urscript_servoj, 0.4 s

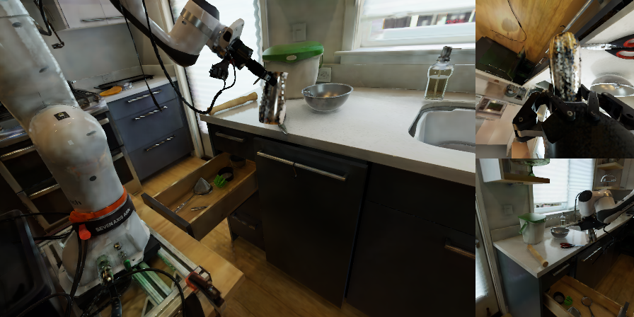R joints -4 -6 5 -132 -62 125 90, 548 -142 183, 25 -73 -64, 82 51 -27, 69. Camera -81 -571 368, 60 62 -50, 66 -74 -13
servoj([-0.0724, -0.1080, 0.0894, -2.3002, -1.0834, 2.1812, 1.5680])
rq_move(56)

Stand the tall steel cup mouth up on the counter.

servoj([-0.1362, -0.0085, 0.0368, -2.2166, -1.2439, 2.2335, 1.7151])
rq_move(171)
